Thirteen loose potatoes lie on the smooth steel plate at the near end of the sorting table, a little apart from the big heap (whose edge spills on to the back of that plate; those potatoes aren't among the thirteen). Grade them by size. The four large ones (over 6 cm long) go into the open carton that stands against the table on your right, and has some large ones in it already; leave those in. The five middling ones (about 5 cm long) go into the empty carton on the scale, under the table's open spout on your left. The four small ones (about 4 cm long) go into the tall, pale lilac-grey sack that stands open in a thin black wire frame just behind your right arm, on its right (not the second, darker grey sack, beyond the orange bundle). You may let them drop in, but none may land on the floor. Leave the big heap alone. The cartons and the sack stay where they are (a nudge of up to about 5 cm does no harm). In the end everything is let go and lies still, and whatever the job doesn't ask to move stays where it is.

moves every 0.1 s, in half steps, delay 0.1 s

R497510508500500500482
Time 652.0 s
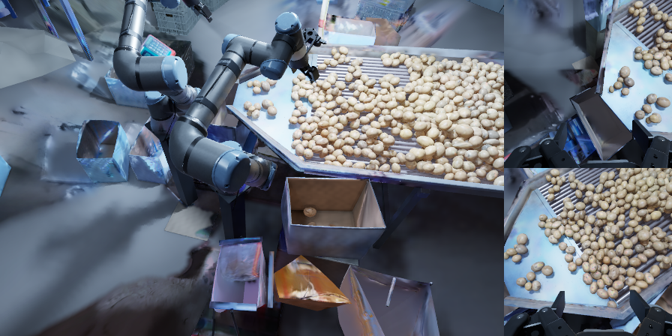C554 R550701505532589533571500429088 L444702617535588531568498427088

R494520517500500500482
R483548541499496501482
R476574562496490504490
R464608590490480510495
R455634612484470512500
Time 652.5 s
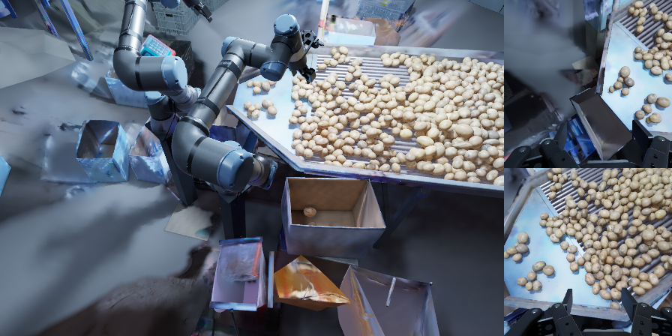C554 R548707510530590532572500431069 L444702617535588531568498427088

R447654627477458516500
R443664634474450519500
R440670637468444519500
R439672639466440519500
R440676637463438519500
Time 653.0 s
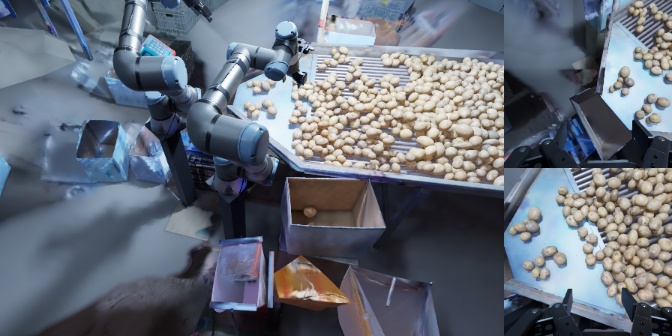C554 R539734532513596524588499453069 L444702617535588531568498427088

R442678636461436517500
R443680632463438513500
R445682627463440510500
R451678616469448508500
R455672604472456505500
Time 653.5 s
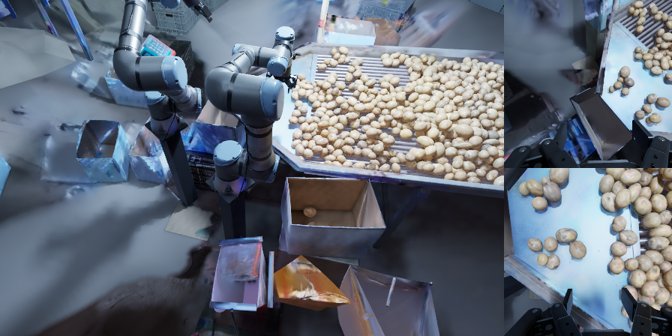C554 R531761551502600507598499482069 L444702617535588531568498427088

R463654585482468504500
R469638571487480501500
R477612555493488501500
R483590541497494500500
R488566528
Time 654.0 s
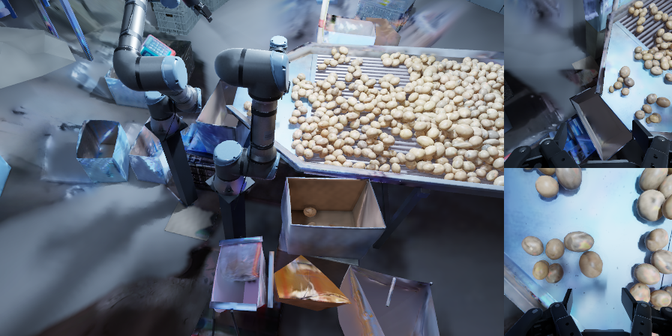C554 R527779561500600500600500493069 L444702617535588531568498427088

R492546518
R494530511
R497518506
R497510503
R499506501
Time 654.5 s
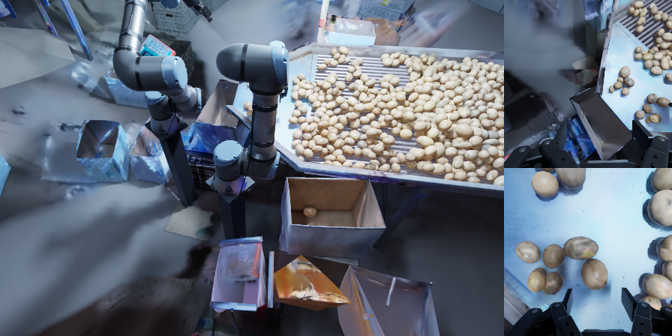C554 R526785563500600500600500493069 L444702617535588531568498427088

hold
hold
hold
R500512500
R501526501
R503542503
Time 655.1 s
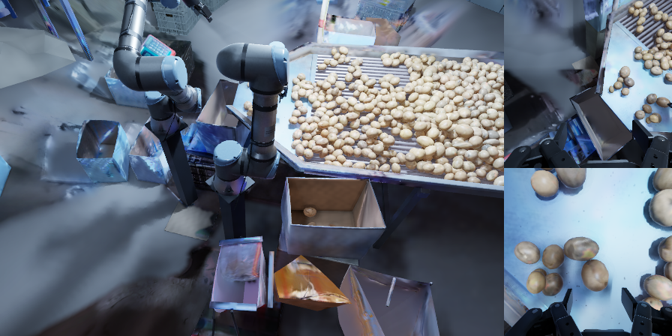C554 R526786563500600500600500493069 L444702617535588531568498427088

R503556503
R503566503
R501570501
R503572500
R501572499
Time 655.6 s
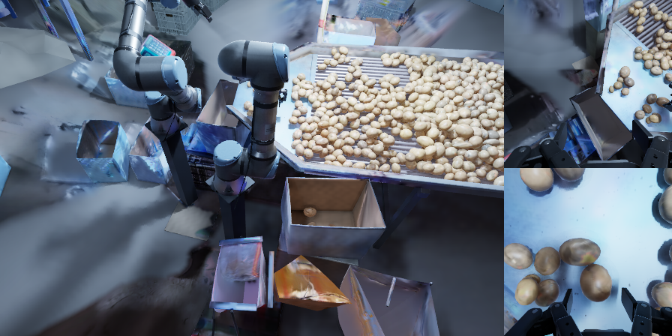C554 R526796564500600500600500493069 L444702617535588531568498427088

R501570499
R501566499
R501552499
R501540499
R501522499500500500460
